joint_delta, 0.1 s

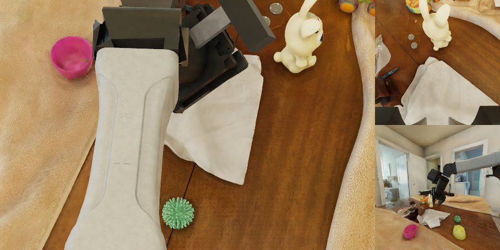R joints 21 131 122 -52 24 56, 516 162 95, 56 -23 -80, -59 -78 -19, 33. Camera 143 4 766, 42 18 -89, 40 -92 0

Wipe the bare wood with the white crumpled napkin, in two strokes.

R489570566512491485497
